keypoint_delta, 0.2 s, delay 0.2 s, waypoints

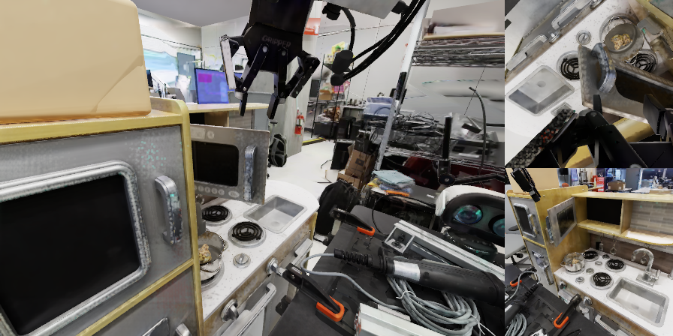R 9 31 342, -16 94 31, -97 -9 -23, 47. Camera 544, 2 36 93, 100 -5 0

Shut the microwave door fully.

R478536504534499490521507510
